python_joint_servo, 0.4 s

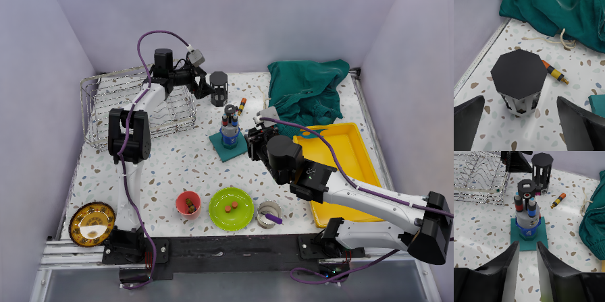R joints 58 63 47 2 35 7, 268 -52 263, 91 37 -21, 38 -93 0, 21. L joints -10 138 113 -3 54 24, 584 75 137, 38 -88 -28, -92 -39 -1, 85. Camera -178 23 961, 49 -1 -87, -3 -100 0
right.servo_j([1.012, 1.098, 0.826, 0.027, 0.616, 0.130])
right.gripper.move(0.021)
left.servo_j([-0.169, 2.407, 1.980, -0.059, 0.936, 0.413])
left.gripper.move(0.085)

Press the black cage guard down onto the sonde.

right.gripper.move(0.022)
left.servo_j([-0.206, 2.503, 2.080, -0.031, 0.898, 0.368])
left.gripper.move(0.086)
